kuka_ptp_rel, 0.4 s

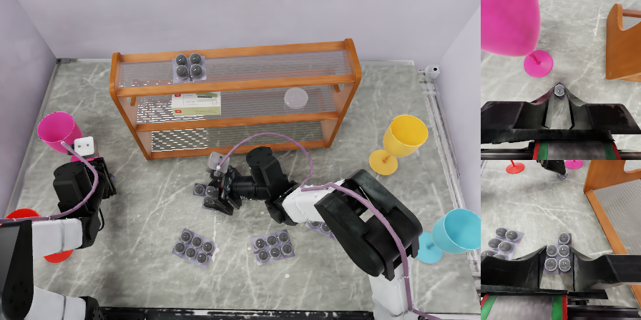R joints 40 122 56 39 -40 -17, 311 81 24, 12 93 -36, 99 -14 -2, 50. L joints 6 92 22 40 -6 -2, 358 356 27, 84 18 -50, 21 -98 0, 23. Camera -4 -7 852, 44 1 -90, 2 -100 -1

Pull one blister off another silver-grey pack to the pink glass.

R: PTP_REL {A1 0.00, A2 0.00, A3 0.00, A4 -0.07, A5 -0.21, A6 0.00}
R: GRIP(44.1)
L: PTP_REL {A1 -0.12, A2 0.19, A3 0.04, A4 0.03, A5 0.04, A6 -0.11}
L: GRIP(18.0)
